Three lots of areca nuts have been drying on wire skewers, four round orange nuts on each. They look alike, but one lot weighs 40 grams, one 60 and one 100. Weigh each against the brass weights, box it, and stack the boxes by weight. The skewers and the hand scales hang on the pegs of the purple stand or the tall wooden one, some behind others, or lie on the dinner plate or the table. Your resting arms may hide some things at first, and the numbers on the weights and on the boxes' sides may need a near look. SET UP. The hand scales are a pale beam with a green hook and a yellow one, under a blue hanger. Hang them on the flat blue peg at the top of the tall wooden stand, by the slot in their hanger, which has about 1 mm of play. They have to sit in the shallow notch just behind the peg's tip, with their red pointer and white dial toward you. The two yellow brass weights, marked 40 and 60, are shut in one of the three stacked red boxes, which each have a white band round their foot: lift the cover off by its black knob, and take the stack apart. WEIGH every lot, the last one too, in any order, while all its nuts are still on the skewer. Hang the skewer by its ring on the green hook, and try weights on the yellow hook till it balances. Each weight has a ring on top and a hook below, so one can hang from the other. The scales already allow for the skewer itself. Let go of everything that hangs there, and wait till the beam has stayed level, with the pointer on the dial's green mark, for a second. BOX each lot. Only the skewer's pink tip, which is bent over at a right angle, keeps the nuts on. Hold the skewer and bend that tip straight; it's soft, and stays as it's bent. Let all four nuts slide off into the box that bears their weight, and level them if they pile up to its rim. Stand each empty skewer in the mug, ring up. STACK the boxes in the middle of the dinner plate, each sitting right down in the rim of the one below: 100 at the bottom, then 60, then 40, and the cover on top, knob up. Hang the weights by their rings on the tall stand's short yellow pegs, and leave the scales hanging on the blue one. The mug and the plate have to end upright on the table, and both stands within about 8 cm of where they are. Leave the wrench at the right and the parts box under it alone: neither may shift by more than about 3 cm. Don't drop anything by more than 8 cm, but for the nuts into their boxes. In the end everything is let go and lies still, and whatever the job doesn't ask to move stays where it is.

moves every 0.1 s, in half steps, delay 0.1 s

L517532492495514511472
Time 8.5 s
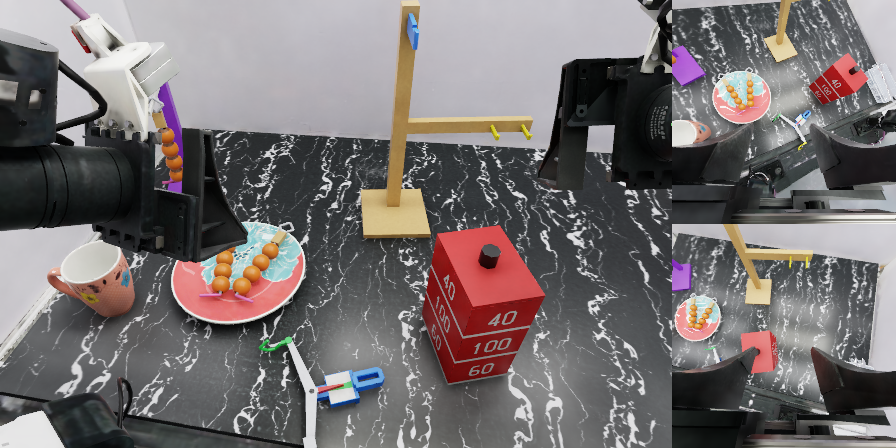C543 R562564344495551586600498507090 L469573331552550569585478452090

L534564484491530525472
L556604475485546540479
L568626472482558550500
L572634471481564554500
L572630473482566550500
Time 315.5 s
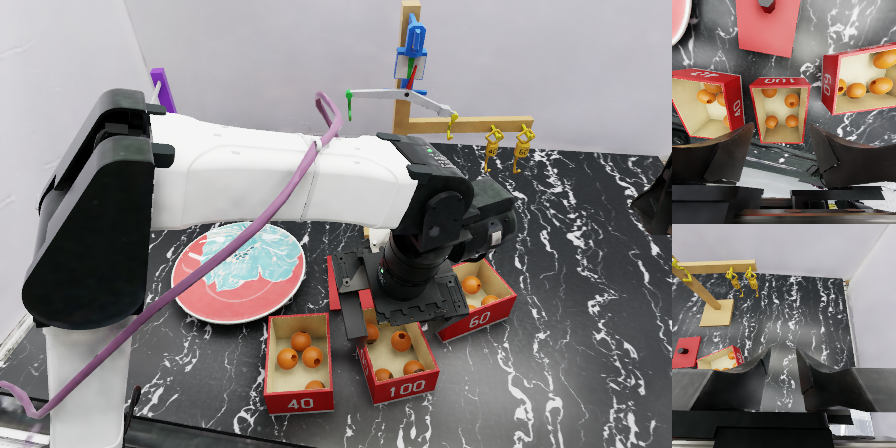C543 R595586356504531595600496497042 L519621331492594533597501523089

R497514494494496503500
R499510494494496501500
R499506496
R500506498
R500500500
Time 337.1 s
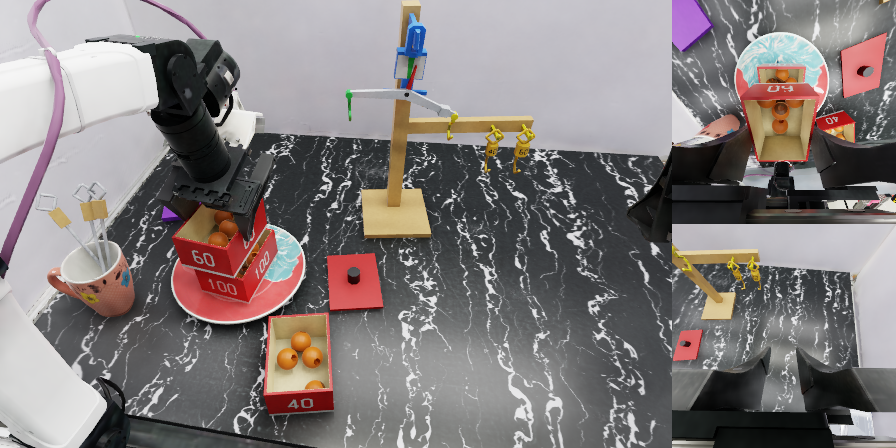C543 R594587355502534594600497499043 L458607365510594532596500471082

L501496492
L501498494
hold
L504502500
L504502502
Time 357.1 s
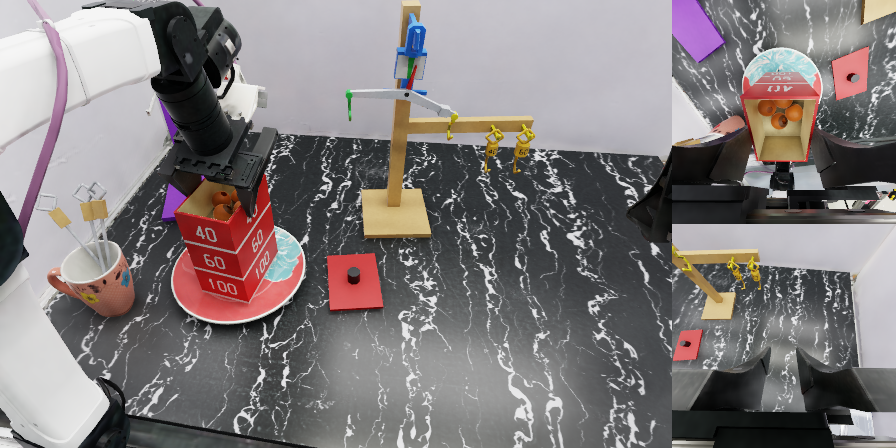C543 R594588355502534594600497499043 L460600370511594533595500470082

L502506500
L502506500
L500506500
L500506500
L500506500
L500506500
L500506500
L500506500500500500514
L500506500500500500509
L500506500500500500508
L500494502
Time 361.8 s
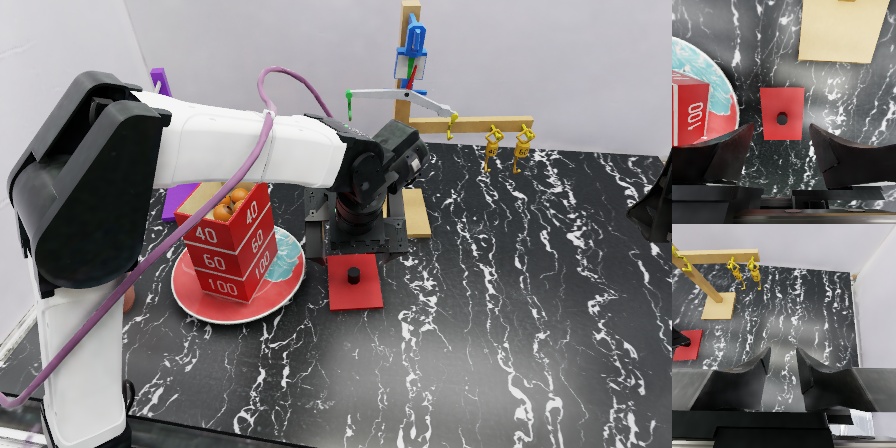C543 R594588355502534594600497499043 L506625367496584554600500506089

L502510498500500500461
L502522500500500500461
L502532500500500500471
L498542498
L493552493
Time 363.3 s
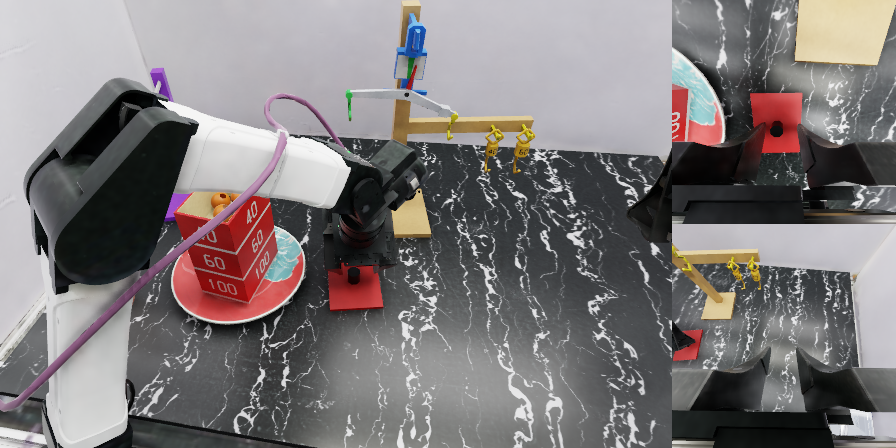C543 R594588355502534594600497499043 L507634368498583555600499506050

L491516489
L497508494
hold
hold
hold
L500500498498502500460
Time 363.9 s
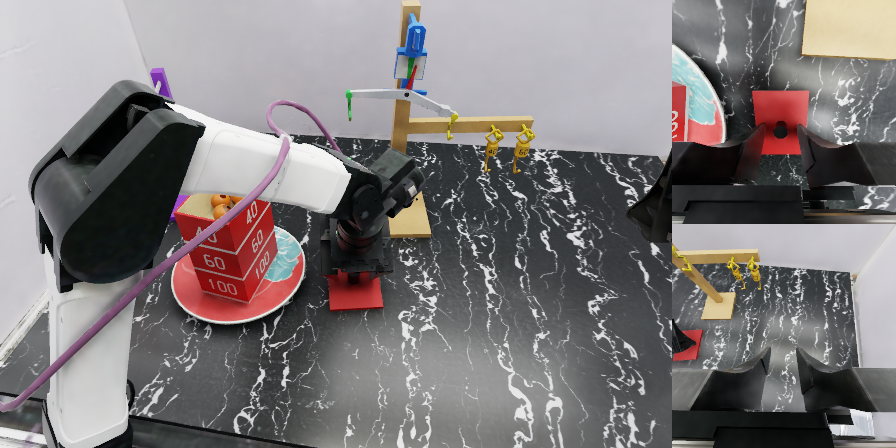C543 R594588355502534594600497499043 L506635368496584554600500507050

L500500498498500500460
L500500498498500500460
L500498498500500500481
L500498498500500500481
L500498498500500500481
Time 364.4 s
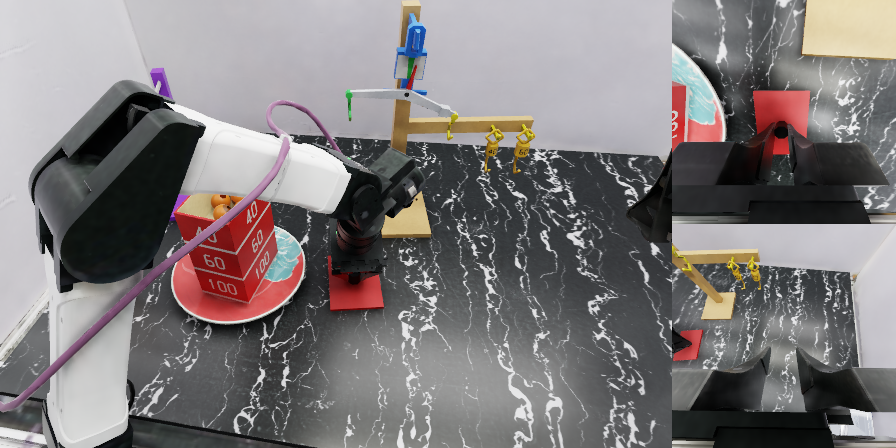C543 R594588355502534594600497499043 L506635368496584554600501506020

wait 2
L500490498
L500482500
L503456492500502500490
L504432484
L495394473500508498490
L490358467505512495490
L481320459507518491490
L473302454509524489490
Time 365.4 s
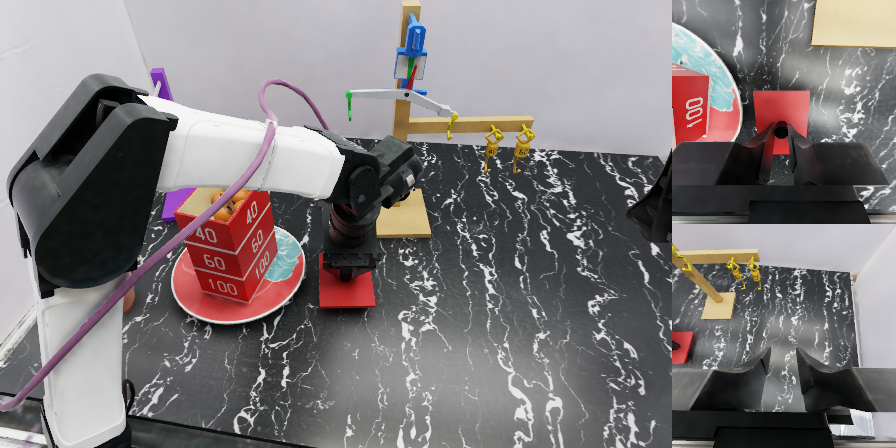C543 R594588355502534594600497499043 L502620362496586552600503503020

L457304452507528493490
L442316449502530496490
L416344463500532500490
L396366477500534502490
L370408506500530502490
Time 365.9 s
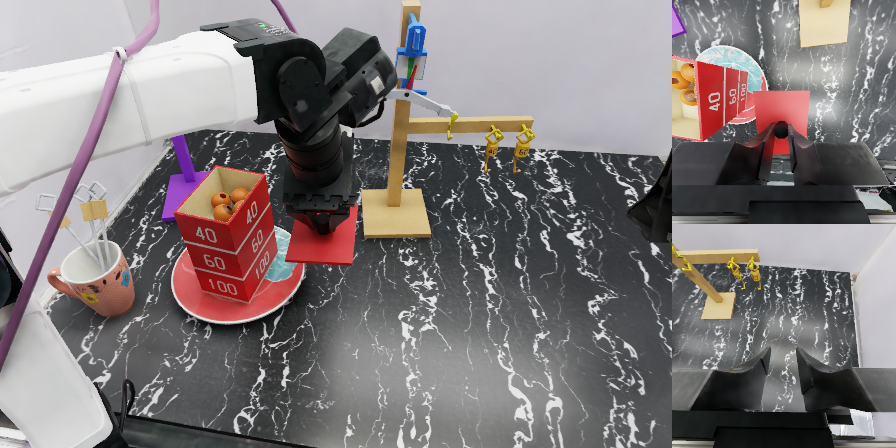C543 R594588355502534594600497499043 L488591356507585552599500488020

L364436526502530502490
L372458539502532498490
L382478544504534499490
L409490535502534498490
L436492530504534499490
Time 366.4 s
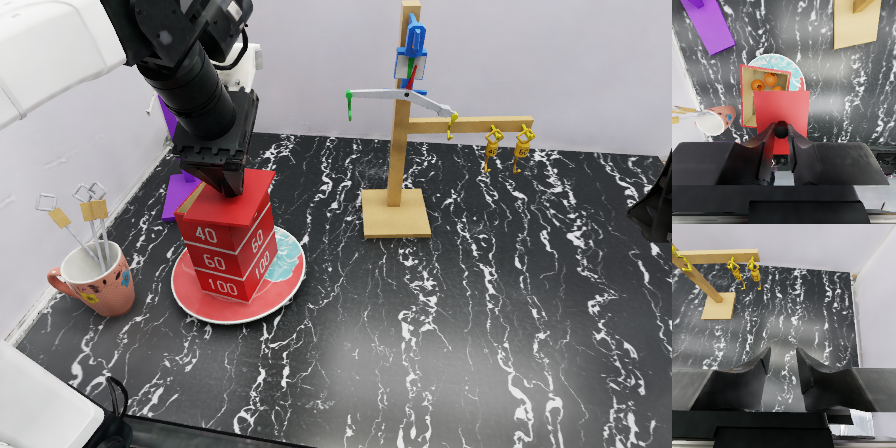C543 R594588355502534594600497499043 L460586364509587549598501481020

L477486521509530495490
L502484514511524495490
L515484510511516493490
L515484510511512493490
L513484510511508493490
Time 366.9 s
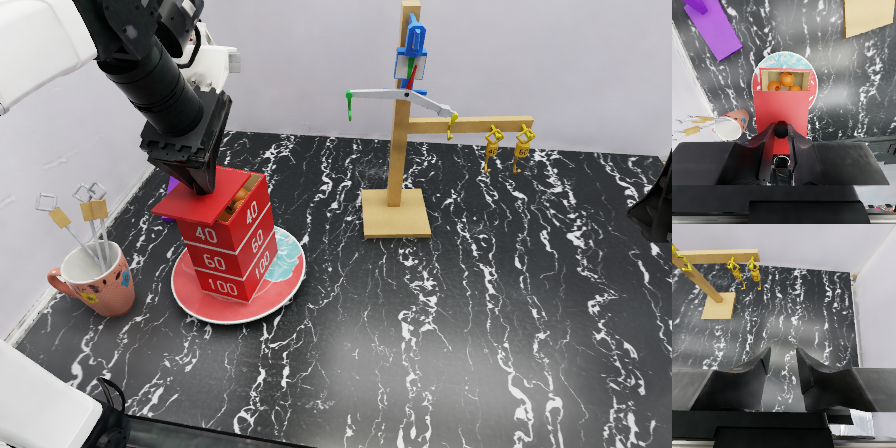C543 R594588355502534594600497499043 L458586364513587547596500472020

L513484510511506493490
L511484509511504495490
L507486509511502495490
L505490507506502497490
L503496504
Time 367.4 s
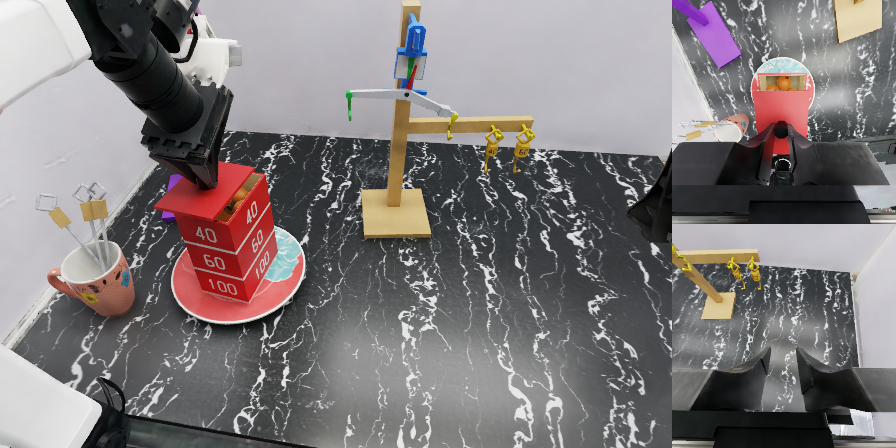C543 R594588355502534594600497499043 L459584366517585551595499470020

hold
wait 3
L504504515
L510506531
L511510538
L513508542
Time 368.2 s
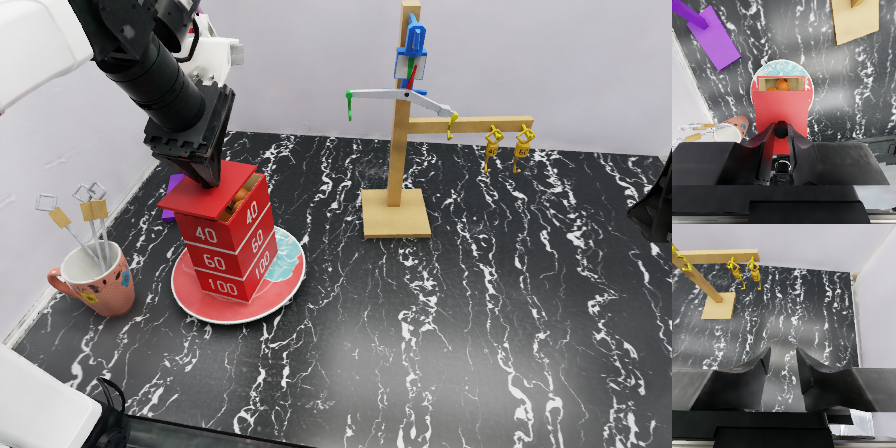C543 R594588355502534594600497499043 L459586368516586549595499470020

L510502531
L507498521508498499490
L504502515508498499490
L503510510
L497512506
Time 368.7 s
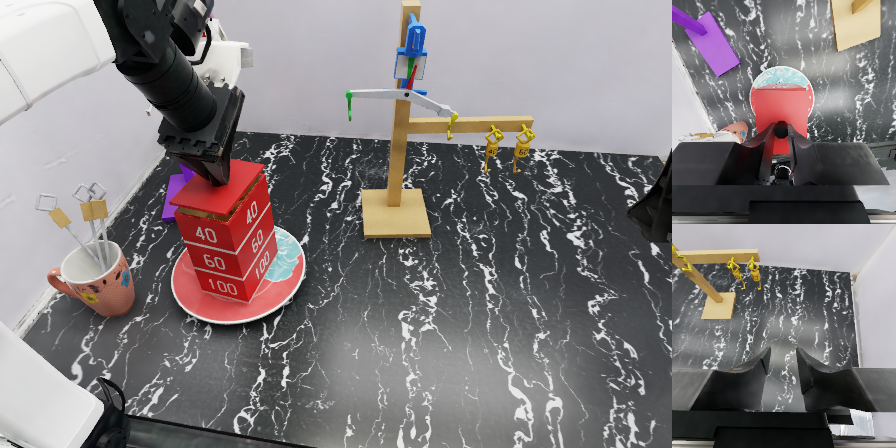C543 R594588355502534594600497499043 L461589371517585550595499470020

L498504502
L498496504
L496496501
L496496501
L496496500
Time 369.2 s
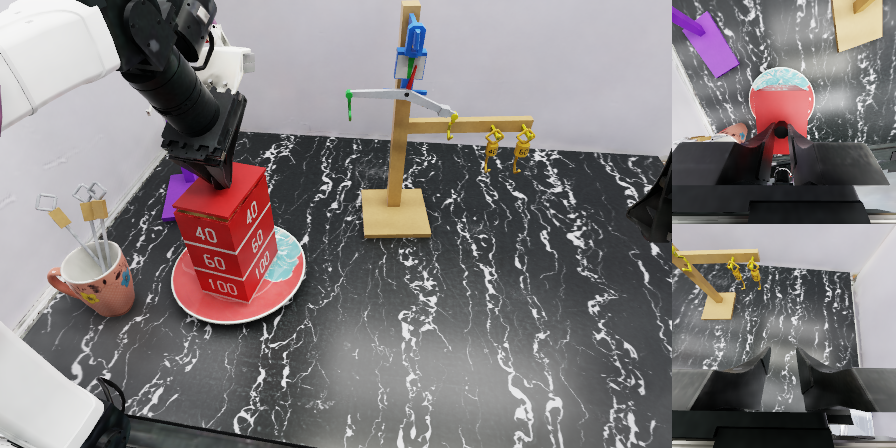C543 R594588355502534594600497499043 L461590372517585550595499470020

L496496500
L496496500
L496498500
hold
hold
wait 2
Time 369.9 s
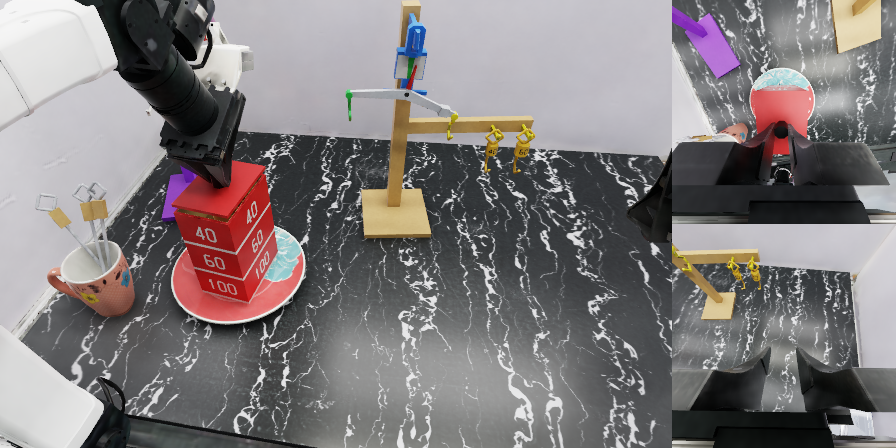C543 R594588355502534594600497499043 L461589371517584551595499470020

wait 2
L502502500
L502504500500500498490
L502506500
L504508500502502498490
L504504500504502497490
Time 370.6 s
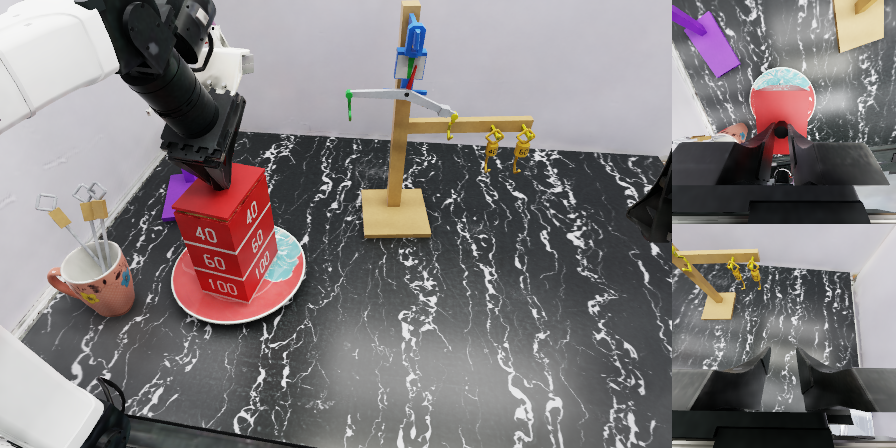C543 R594588355502534594600497499043 L460591371516584551596499471020

L506502501506502497490
L506504501506502497490
L506506503
L506506503
L506508503
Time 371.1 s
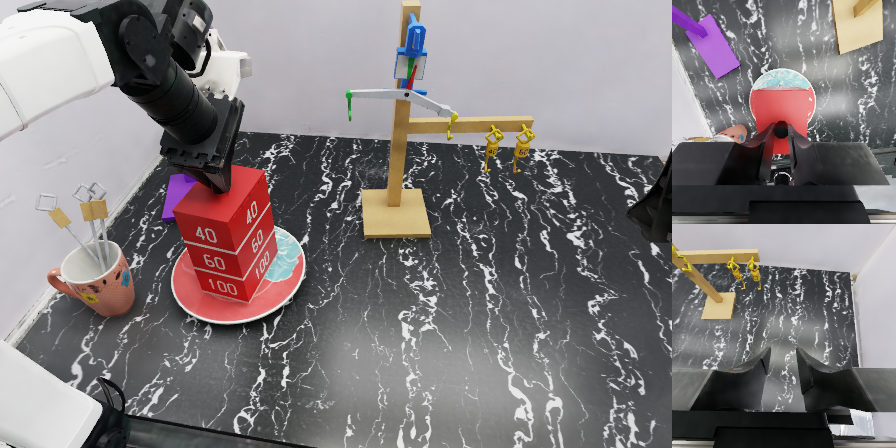C543 R594588355502534594600497499043 L460591371517582554596499471020

L506510503
L506510503
L506510503
L506510503
L506508503
L504508502
L504508502
L504508502
L504508502
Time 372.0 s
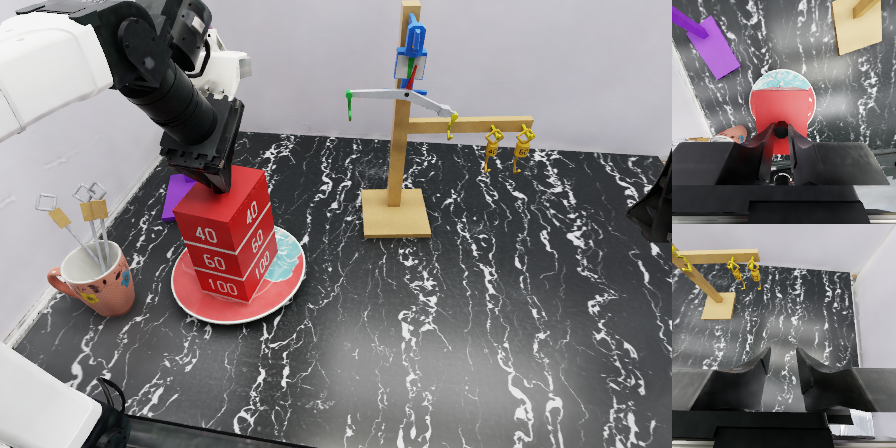C543 R594588355502534594600497499043 L460591371517582554596499471020

L504506502
L502506502
L502506502
L502504502
L502504502
L502504502
L502504502
L502504502
L502506502
L502504502
L502504502
L502504502498500500531
L502504500498500500531
L502504500496500501529
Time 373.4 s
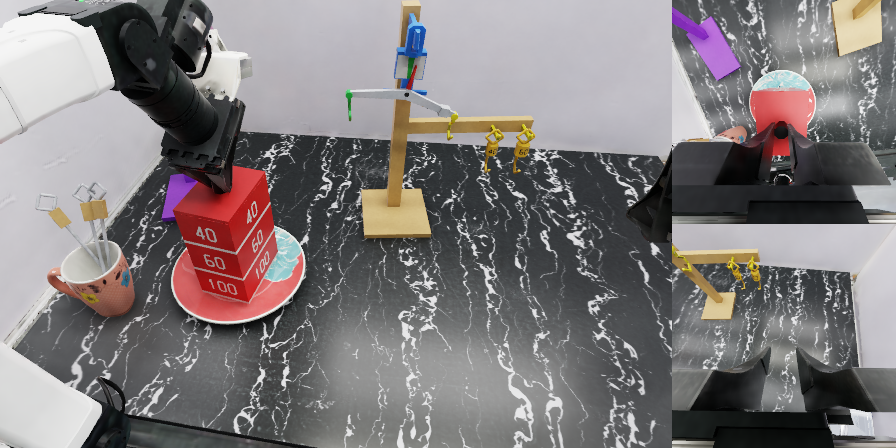C543 R594588355502534594600497499043 L461591373518581555596499470048

L497504492
L495504489494500501500
L495502489
L495502489
L497480488
L497456488
L493430475
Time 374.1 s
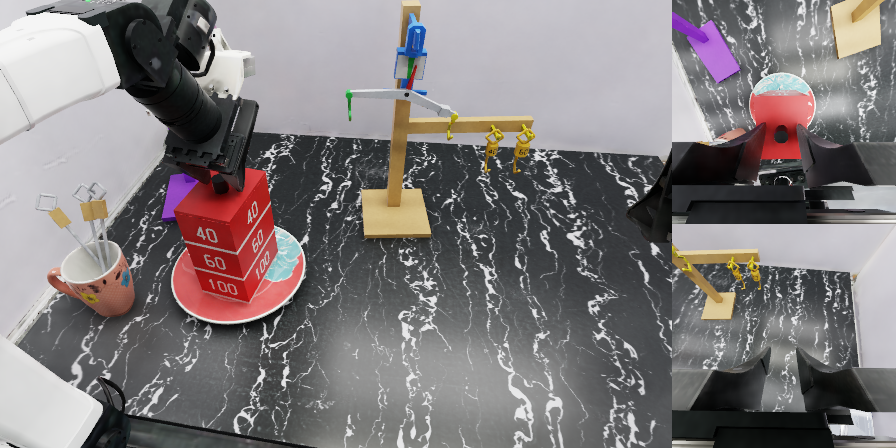C543 R594588355502534594600497499043 L461591372516584551595499470049

L490404467
L489396460508500497500
L487404458508500497500
L488432464508500497500
L491448475508500497500
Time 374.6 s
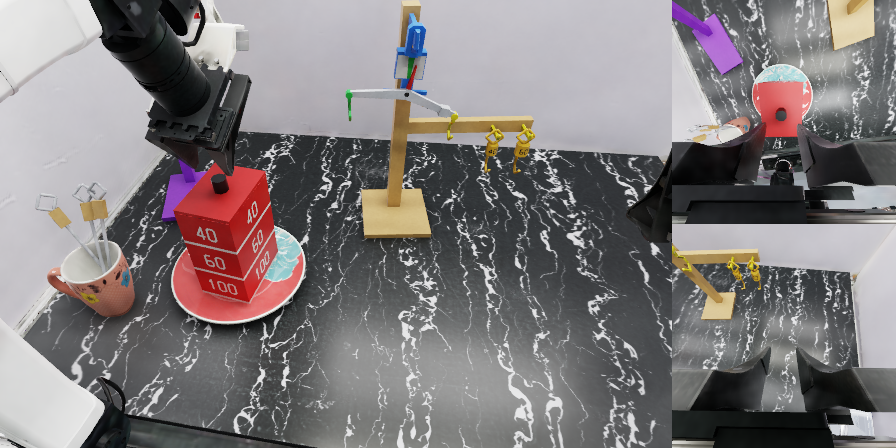C543 R594588355502534594600497499043 L460580367516586549595500469049

L494458485511498495500
L497458494513498496500
L500456500517498494500
L500456502517498494500
L500462502517498494500
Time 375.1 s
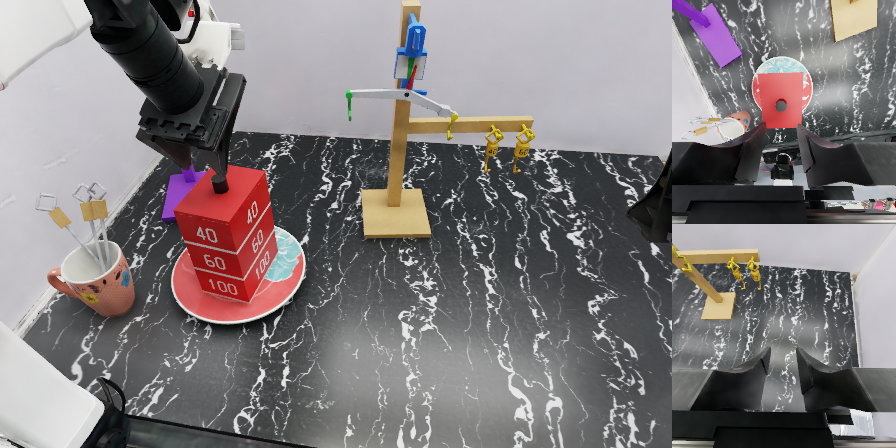C543 R594588355502534594600497499043 L459579365516586548595500469049

L500470502513498496500
L501484504508498497500
L503494510
L503504510
L501504508
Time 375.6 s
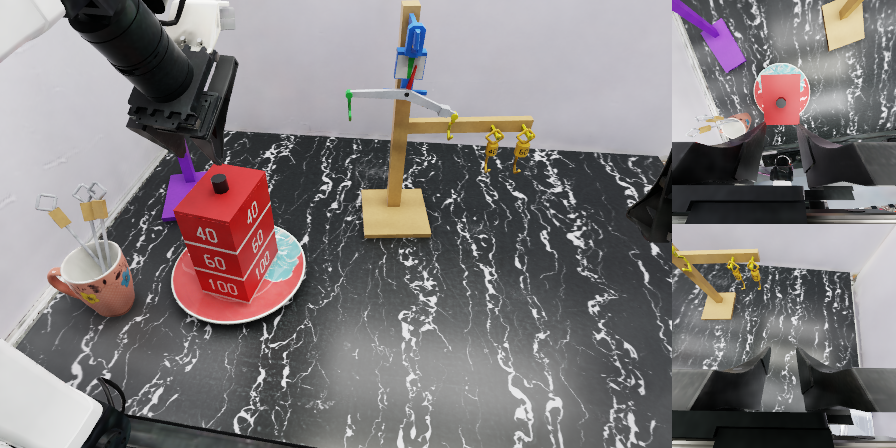C543 R594588355502534594600497499043 L459574365518583553595499470049

L501506506
L500506504
L500506504
L500508502
L500506502
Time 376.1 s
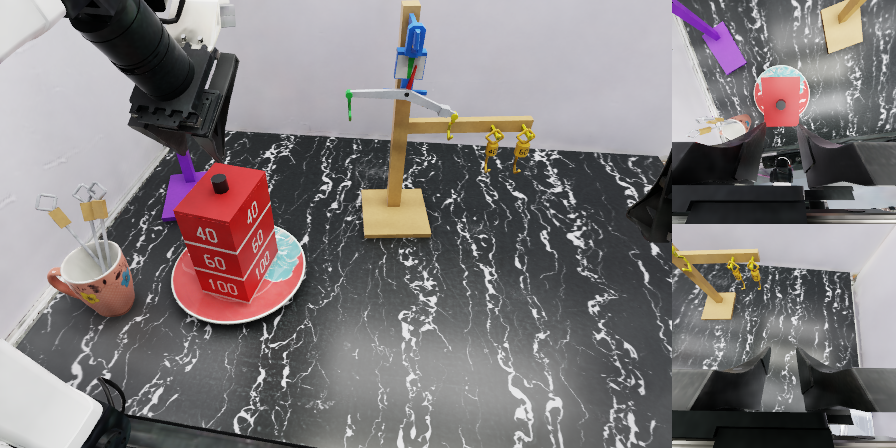C543 R594588355502534594600497499043 L460574366518582554595499470049

L500504500
hold
hold
hold
hold
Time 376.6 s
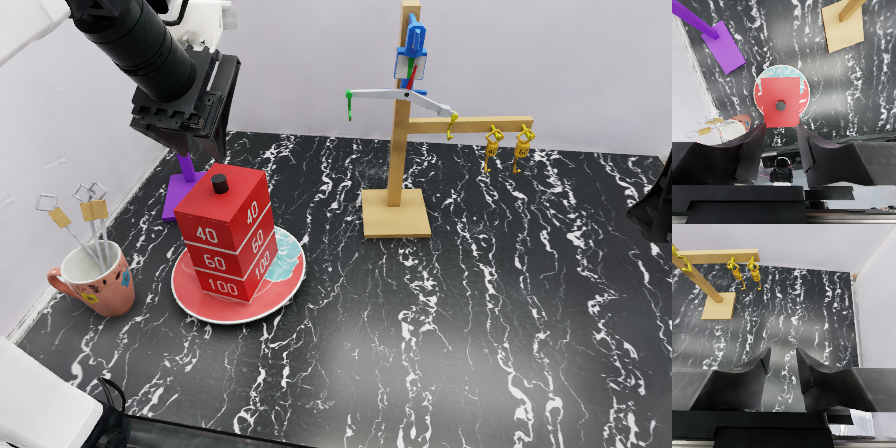C543 R594588355502534594600497499043 L460575366518583553595499470049

hold
hold
hold
hold
hold
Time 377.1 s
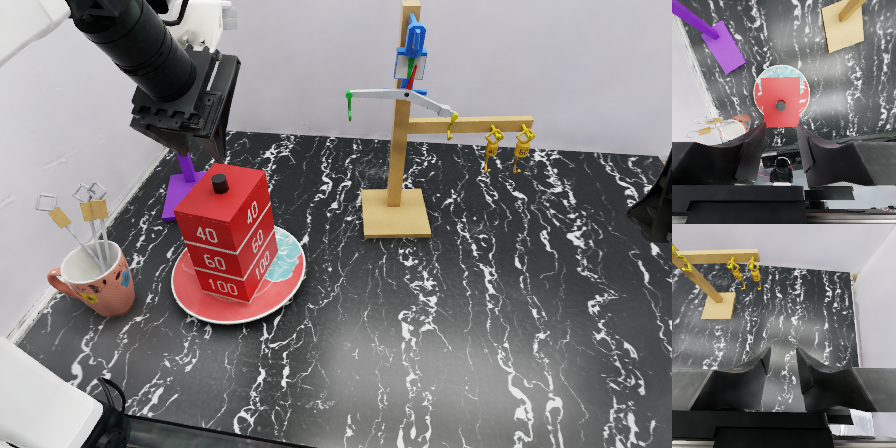C543 R594588355502534594600497499043 L460575366518583553595499470049

hold
hold
hold
hold
hold
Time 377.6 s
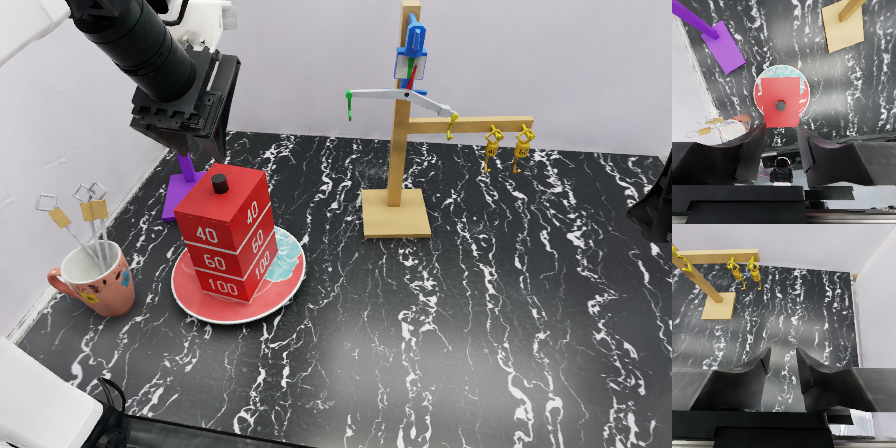C543 R594588355502534594600497499043 L460575366518583553595499470049

done
